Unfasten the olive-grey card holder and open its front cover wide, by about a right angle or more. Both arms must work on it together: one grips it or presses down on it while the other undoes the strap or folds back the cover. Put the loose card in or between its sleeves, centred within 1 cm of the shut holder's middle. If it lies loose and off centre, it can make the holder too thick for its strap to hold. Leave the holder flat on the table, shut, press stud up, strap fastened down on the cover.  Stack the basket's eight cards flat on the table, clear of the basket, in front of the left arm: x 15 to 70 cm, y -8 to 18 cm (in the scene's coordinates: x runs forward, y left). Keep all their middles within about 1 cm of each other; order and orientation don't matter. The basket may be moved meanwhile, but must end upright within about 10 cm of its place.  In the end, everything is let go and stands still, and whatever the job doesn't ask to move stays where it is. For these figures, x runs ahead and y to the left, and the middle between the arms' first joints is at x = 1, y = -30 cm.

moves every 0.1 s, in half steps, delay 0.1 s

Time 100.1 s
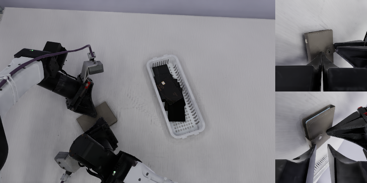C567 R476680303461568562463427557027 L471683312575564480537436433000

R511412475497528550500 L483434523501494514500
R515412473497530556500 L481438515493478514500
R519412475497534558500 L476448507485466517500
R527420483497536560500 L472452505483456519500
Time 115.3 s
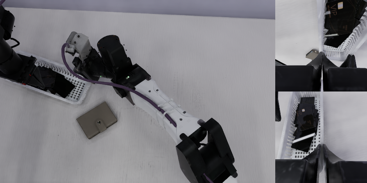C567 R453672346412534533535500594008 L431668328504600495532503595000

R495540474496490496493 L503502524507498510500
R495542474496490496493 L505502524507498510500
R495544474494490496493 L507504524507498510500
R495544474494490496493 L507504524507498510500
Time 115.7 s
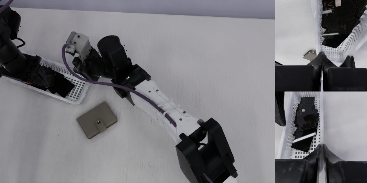C567 R453672346412533533535500594008 L434670330504600495531503595000

R495544474494490496493 L505504524506498508500
R495544474494490496493 L503502524508500508500
R495542474494490496493 L499498520508500508500
R495540474496490496493 L497496516506500508500
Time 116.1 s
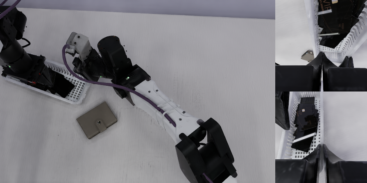C567 R453673346411533533534500594008 L435672331504600495531503595000

R495538476496492496493 L495494514506500508500
R497528482496494496493 L495494512506500508500
R495516488 L495494512506500508500
R498514492 L495494512504500508500
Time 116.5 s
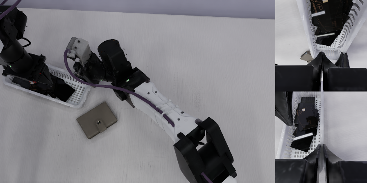C567 R452676343411534529531501595008 L436672331504600496531503595000

R500514496 L495494510504500508500
R502512498 L494494508504500506500
R504512500 L496500502
R504510500
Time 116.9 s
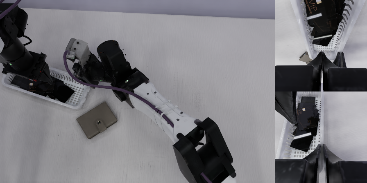C567 R452676343410534528530501595008 L435671333501600498531501595000

R504510500
R504510500
R504508500
R504508500
R504508500
R504508500
R502508500
R502508500
R502508500
R504508500
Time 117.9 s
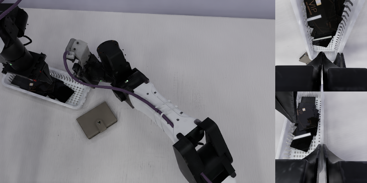C567 R452676343410534528530501595008 L435671333500600499531501595000

R502508500
R504508500
R502508500
R502508500
R504506500
R504506500 L508500500
R502506500 L516504497500500496500
R502506500 L532510494498500494500
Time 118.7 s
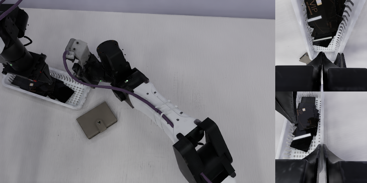C567 R452676343410534528530501595008 L435672333500600498531502595000

R502506500 L544514494497500490500
R502506498 L556518493499498488500
R502506498 L564522491499498484500
R502506498 L566526493499498482500
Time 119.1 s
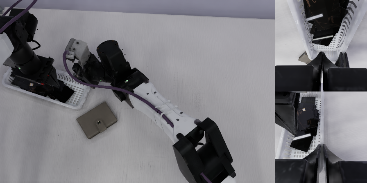C567 R452677343410535528530501595008 L441676331502600495532504595000

R502506498 L564520497501496482500
R502506498 L548522503503496486500
R502506498 L534530506503496490500
R502506498 L518538509506496494500
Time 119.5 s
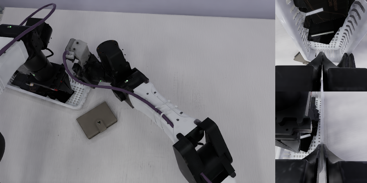C567 R452677343410535528530501595008 L449681329508599493532504595000

R502506498 L511548509506498494500
R502506498 L507540510504498496500
R502504498 L507528510
R502504498 L505520512
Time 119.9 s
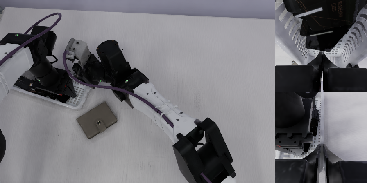C567 R452677343410535528530501595008 L450687328509599494531503595000

R502504498 L502524504500498498500
R502504498 L494520504
R502504498 L486516505
R502504498 L478514507
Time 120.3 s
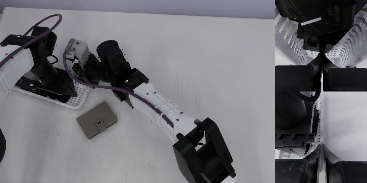C567 R452677343410535528530501595008 L450688329510599495531501595000

R502504498 L472514509
R502504500 L467514512
R502504498 L465512514
R502504498 L467508516
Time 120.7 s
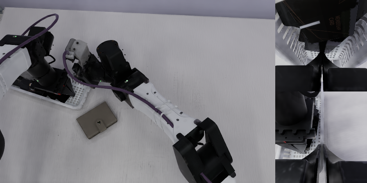C567 R452677343411535528530501595008 L448689330511599495530501596000

R502504498 L467510514
R502504498 L465510512
R502504498 L464510508
R502504498 L462510508496520504500
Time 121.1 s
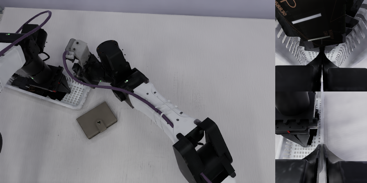C567 R452677343410535528530501595008 L444689332511599497529499596000

R502504498 L464510506497534510500
R502504498 L462510508499548514500
R502504498 L460512502501554518500
R502504498 L458512500503558520500
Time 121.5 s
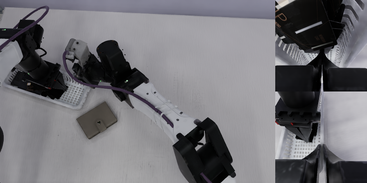C567 R452677343410535528530501595008 L441688335509600498541498591000

R502504498 L458512500503560520500
R502504498 L454514502505562520500
R502504500 L452514506507562522500
R502504498 L454514508509562520500
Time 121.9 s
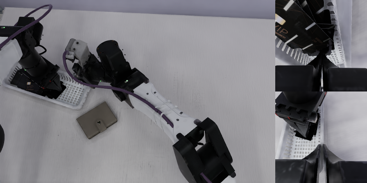C567 R452677343410535528530501595008 L437688335503600500563498578000

R502504500 L452514510511562521500
R502504498 L445514513515562523500
R502504500 L441514515517562525500
R502504500 L437514515519562525500
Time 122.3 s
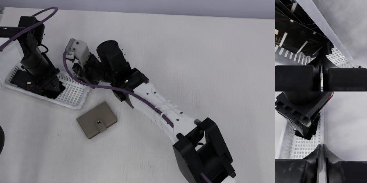C567 R452677343410535528530501595008 L436688335502600505582496557000

R502504500 L435516517521562525500
R502504498 L431516520519562523500
R502504498 L429518522519560521500
R502504498 L429518524515560517500
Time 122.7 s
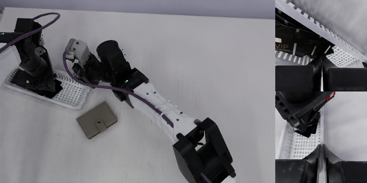C567 R452677343410535528530501595008 L433687335501599514595494532000

R502504498 L427520524511560515500
R502504498 L429520524507560514500
R502504498 L435520521505560510500
R502504498 L439522521502560508500
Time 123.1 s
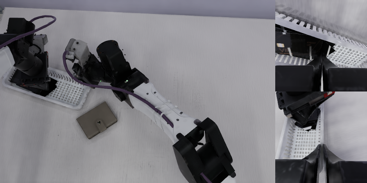C567 R452677343410535528530501595008 L428687337503598518600496505000

R502504498 L443522521502562506500
R502504498 L451522521500552504500
R502504498 L461524516500544504500
R502504500 L465526512498532502500
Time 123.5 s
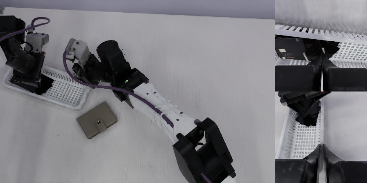C567 R452677343410535528530501595008 L422687339506598520598498481000

R502504498 L465526512498522502500
R502504498 L459526512498514502500
R502504498 L455526514498508504500
R502504498 L457526514498504506500
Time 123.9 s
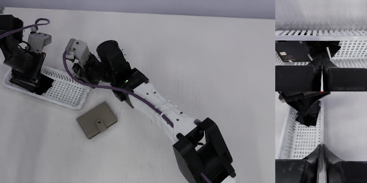C567 R452677343410535528530501595008 L421687339510598519595496470000

R502504498 L457526514500502508500
R502504498 L457526514500502508500
R502504498 L457526514500502508500
R502504498 L457526514500500508500
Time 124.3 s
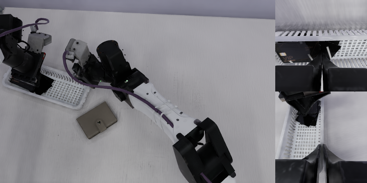C567 R452677343410535528530501595008 L421687339511598518595495469000

R502504498 L457524514500500508500
R502504498 L457524514502500508500
R502504498 L457524514503500510500
R502504498 L457526514503500510500
R502504498 L457526514503500510500
R502504498 L463518512503500510500
R502504498 L466510510503500510500
R502504498 L470504510503500510500
R502504498 L476496507503500510500
R502504498 L480490507503500510500
R502504498 L484482505505500510500
R502504498 L490476505505500510500
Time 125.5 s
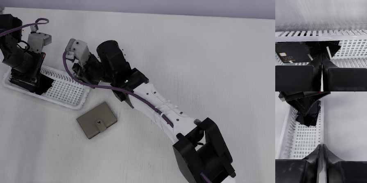C567 R452677343410535528530501595008 L421687339511598517595495469000

R502504498 L494468502504500508500
R502504498 L496464502504498508500
R502504498 L500460500504498506500
R502504498 L514460501506498506500
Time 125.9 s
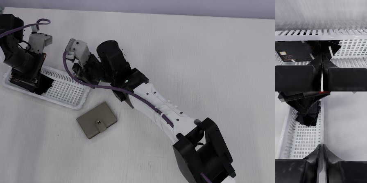C567 R452677343410535528530501595008 L421687338509598517595497469000

R502504498 L528460505508498504500
R502504498 L540464506508500502500
R502504498 L544472504508500500500
R502504498 L540478502506498500500
